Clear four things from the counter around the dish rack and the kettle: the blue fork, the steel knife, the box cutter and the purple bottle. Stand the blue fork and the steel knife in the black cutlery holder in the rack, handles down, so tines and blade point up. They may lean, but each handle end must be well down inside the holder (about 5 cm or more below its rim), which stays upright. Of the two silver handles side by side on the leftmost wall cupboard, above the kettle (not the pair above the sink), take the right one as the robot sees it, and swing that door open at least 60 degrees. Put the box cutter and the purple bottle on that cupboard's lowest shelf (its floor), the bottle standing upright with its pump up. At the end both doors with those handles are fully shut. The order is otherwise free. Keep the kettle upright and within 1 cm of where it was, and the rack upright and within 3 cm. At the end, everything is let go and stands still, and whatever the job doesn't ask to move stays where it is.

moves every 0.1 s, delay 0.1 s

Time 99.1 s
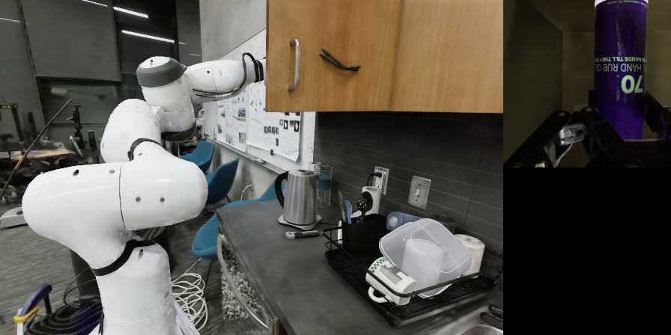C514 R608473455593531521477503597046e446497414

R505505505
R504506504
R503506503
R502503502
R501503502
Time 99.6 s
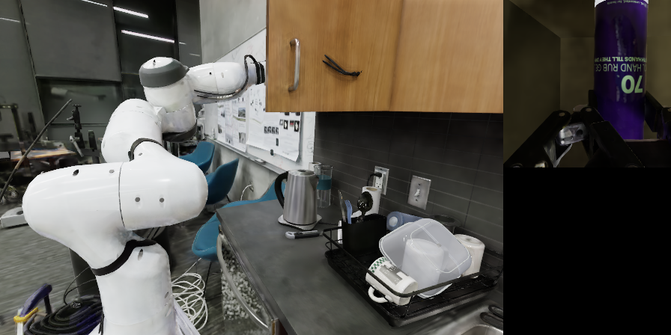C514 R609475456593531521477502597046e446498414

R501503501
R501503501
R501503501
R501503501
R501503501
R500503501
R500503501
R500502501
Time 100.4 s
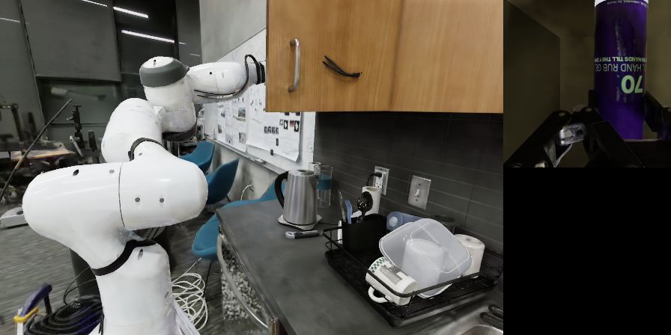C514 R609475456593531522477501597046e446497414

R500502502
R500503502
R500502502
R500502501
R500502501500500501534
R500502501500500501534
R500502501500500501534
R500500499500500500525
